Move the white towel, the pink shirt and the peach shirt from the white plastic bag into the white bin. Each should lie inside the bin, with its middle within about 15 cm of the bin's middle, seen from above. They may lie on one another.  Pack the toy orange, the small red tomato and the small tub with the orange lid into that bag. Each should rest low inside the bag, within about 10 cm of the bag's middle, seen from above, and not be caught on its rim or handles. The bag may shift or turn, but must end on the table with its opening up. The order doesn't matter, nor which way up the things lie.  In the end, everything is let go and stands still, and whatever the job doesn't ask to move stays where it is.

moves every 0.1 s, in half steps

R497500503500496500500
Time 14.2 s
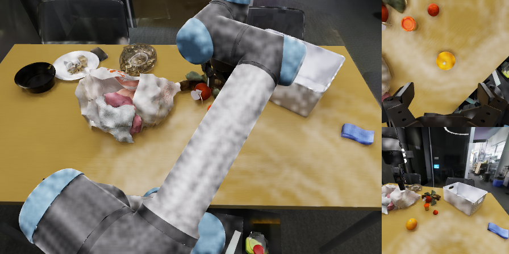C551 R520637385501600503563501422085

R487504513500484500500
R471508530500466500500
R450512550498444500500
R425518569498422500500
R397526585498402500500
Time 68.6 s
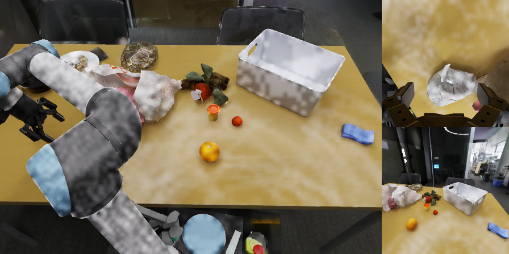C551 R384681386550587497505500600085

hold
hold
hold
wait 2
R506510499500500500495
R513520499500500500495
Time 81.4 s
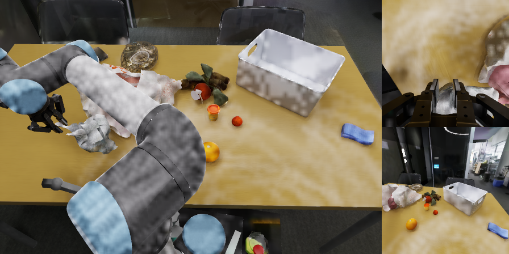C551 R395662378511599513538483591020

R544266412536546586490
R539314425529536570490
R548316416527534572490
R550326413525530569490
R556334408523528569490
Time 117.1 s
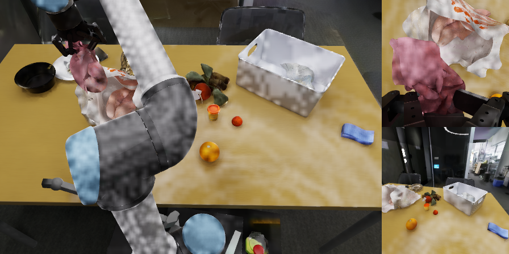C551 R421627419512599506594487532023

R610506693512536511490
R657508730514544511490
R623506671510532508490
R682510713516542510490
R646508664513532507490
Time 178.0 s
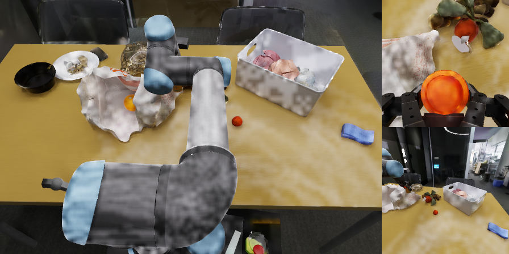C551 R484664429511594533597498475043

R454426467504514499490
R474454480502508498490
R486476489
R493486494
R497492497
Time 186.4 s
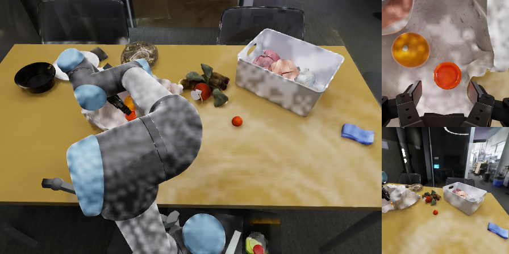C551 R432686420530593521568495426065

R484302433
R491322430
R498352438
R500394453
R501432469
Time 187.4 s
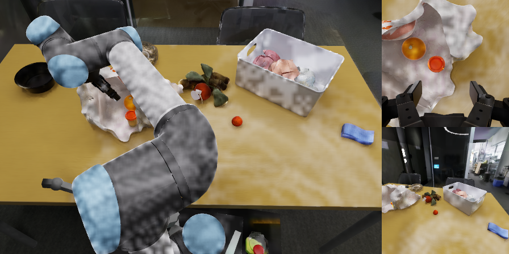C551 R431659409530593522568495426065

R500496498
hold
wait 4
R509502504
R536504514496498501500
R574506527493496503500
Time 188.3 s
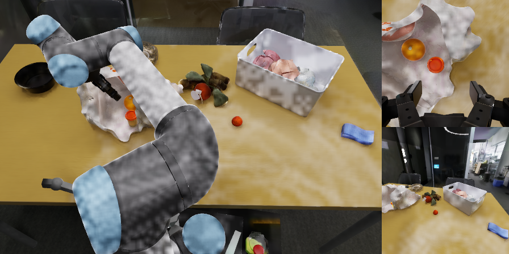C551 R432658410530593521568495427065

R618510539490494506500
R660514546490490508500
R693518545490488510500
R712520540492486510500
R721522529493484511500
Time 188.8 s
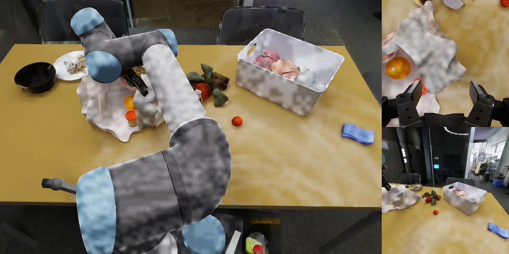C551 R456660416526595518571493430065

R715524518495484511500
R695522507498484510500
R664520500500486508500
R624516497501488504500
R580512498502492502500
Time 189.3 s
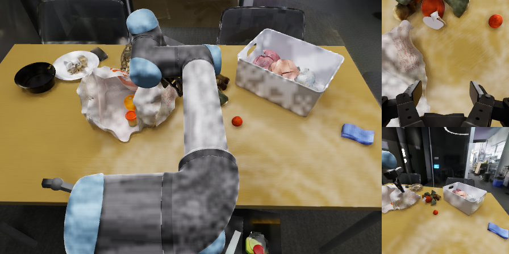C551 R484663417520596518577496436065

R546508498
R523506499
R510504500
R506504501
R504504501
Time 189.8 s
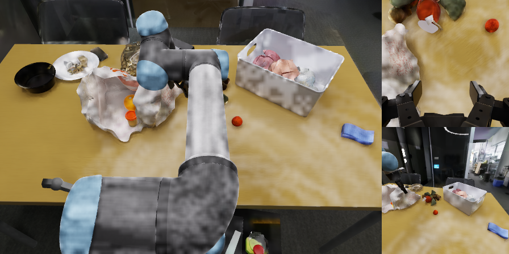C551 R488663417520596519578496437065

hold
hold
hold
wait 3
R509506504
R542524516498496502500
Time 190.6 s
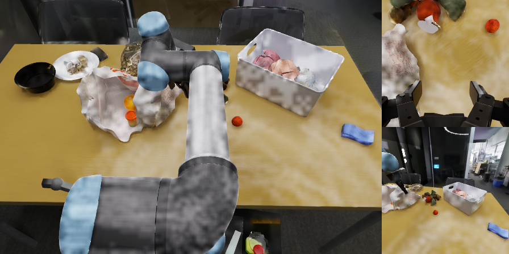C551 R489664417520596519578496437065

R588552530493494505500
R642582542490488506500
R693608545488486510500
R731626538489482512500
R687602524492486508500
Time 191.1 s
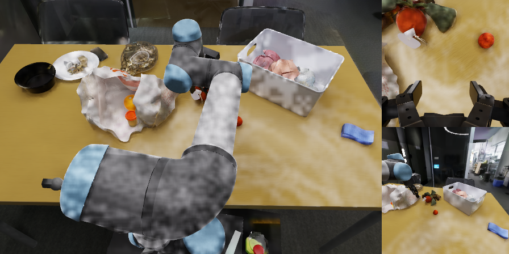C551 R510676423515598516581497442065

R697604509494486509500
R690600496496486509500
R682594486498486508500
R650578482498488508500
R604554484499492506500
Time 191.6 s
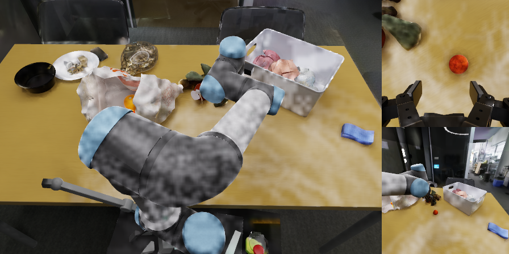C551 R537689423510598515585499448065

R562534489
R532520493
R515512497
R506508499
R502506500
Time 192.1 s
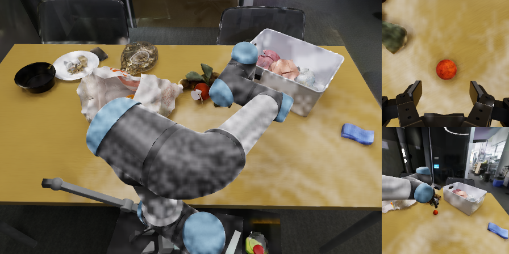C551 R543693421508599515586500449065

hold
hold
hold
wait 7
R505524505
R513582515
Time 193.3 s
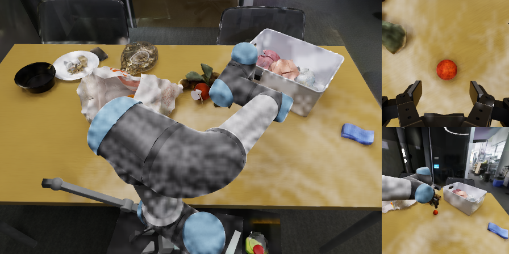C551 R543694422508599514586500449065

R518638522
R518654522
R513626515
R508584508
R505548503
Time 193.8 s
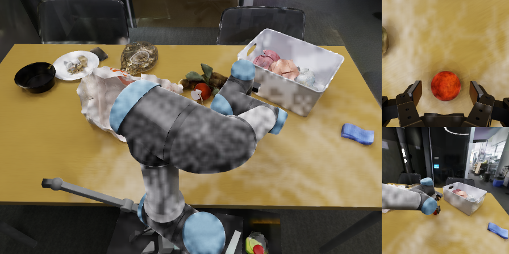C551 R545711425508599515586500449065

R502526500
R502514498
R502508498
R502504498
hold
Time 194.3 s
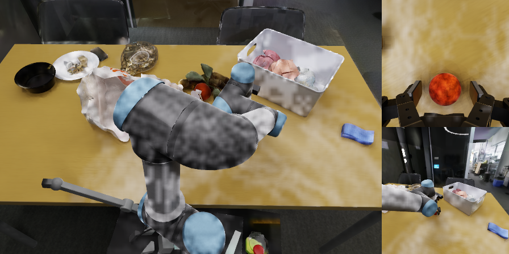C551 R545714425508599514586500449065

hold
hold
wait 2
R498498500500500500460
R498498500500500500460
R498498500500500500460
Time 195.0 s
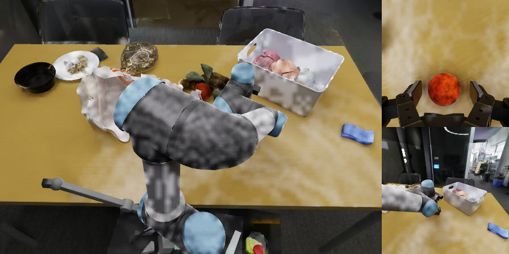C551 R546714425508599514586500449065

R498498500
R498500500500500500460
R498500500500500500460
R500500500500500500461
R500500500500500500461
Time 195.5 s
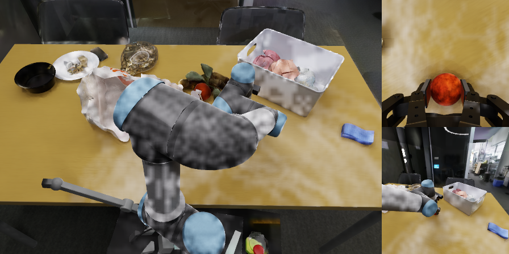C551 R546714425508599514586500449039

R500500500500500500461
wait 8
R491494502
R469476509500506500490
R434450520500512502490
R393418527499518504490
R354388529499524506490
R321362521499528506490
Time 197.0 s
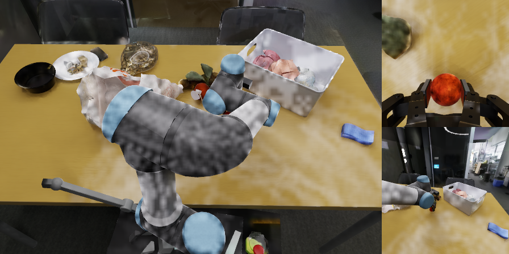C551 R534706427508599513583501444038

R295342507499532506490
R338372500499524504490
R333368485499526504490
R337368469499524504490
R337368457500524502490
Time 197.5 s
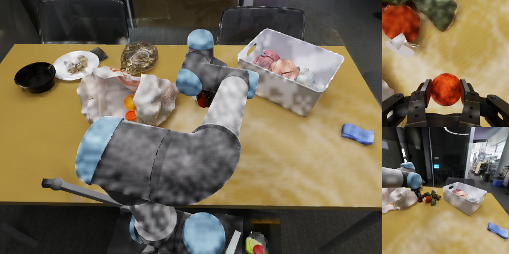C551 R507685427507599511574502433038

R351378452500522502490
R384402458500518500490
R423432468500512500490
R455458482500508500490
R477476491
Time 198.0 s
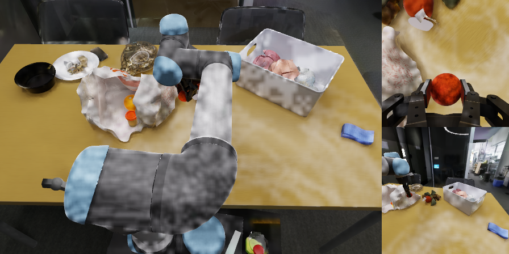C551 R491673421507599510568502427038

R490486498
R496492499
R500494502
R500496502
hold
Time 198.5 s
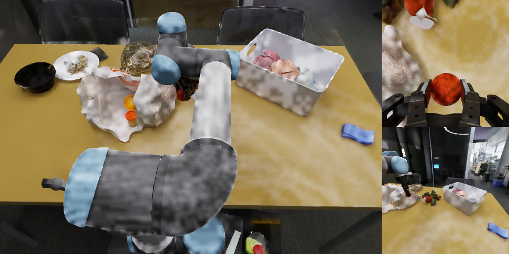C551 R490671421507599510567503426038

hold
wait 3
R494498501
R478492499500504502490
R453480500500510502490
R421468497499516504490
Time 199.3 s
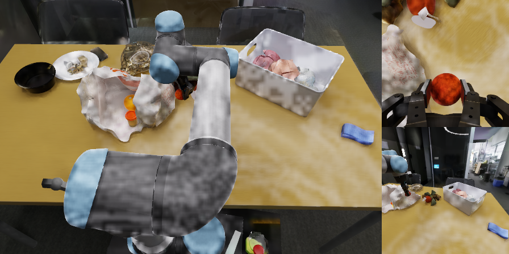C551 R488670421507599510566503425038

R389456493499522506490
R360444485498528508490
R335436475498532510490
R318428463496536509490
R309424449496538509490
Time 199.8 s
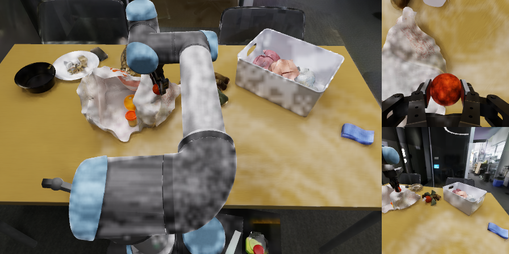C551 R470662419505599509556505417038

R305422436494540507490
R308422424494540507490
R318426416495538505490
R335432414495536505490
R357440417495532503490
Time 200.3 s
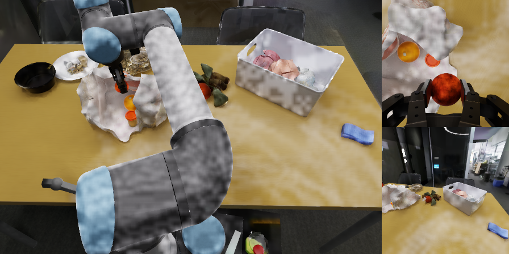C551 R439649408503600506536505407038

R385452427495526503490
R416464444496520501490
R447478463498512502490
R468490478498506502490
R484496488
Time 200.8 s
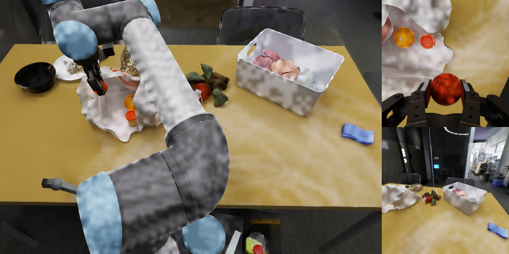C551 R427643400503600505527504404038

R491500494
R495502497
R496504499
R498504500
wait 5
R498514510
R490554537
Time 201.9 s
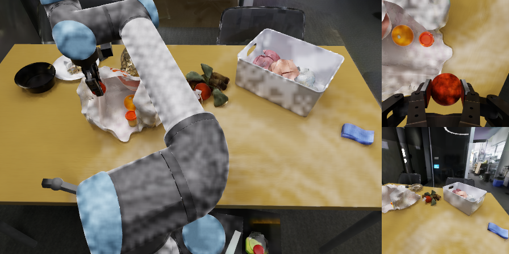C551 R426644400502600504527503404038

R479612573
R472680608
R469740630
R476704605
R482732600
